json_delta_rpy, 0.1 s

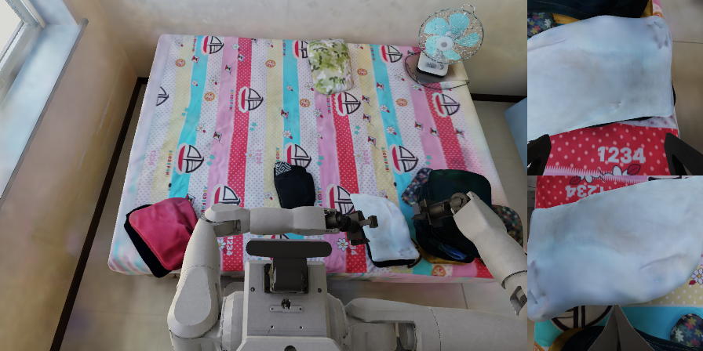R 398 -576 228, 0 40 -92, 100 1 1, 0. L 354 -377 188, 2 -77 -64, -100 -3 1, 88. Camera 20 55 1391, 43 0 -90, 2 -100 1

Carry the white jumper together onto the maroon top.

{"right": {"position": {"x": 0.2, "y": -1.6, "z": -3.6}, "rotation": {"roll": -1.4, "pitch": 0.5, "yaw": -0.1}}, "left": {"position": {"x": -0.8, "y": 0.9, "z": -6.7}, "rotation": {"roll": 0.0, "pitch": 0.1, "yaw": 0.4}, "grip": 1.00}}
